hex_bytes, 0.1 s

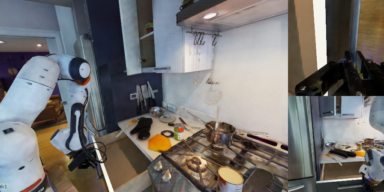R -393 626 672, 40 88 25, -75 47 -47, 15. Camera 555, -2 23 97, 100 8 0

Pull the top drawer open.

8027FB802800800800FFF
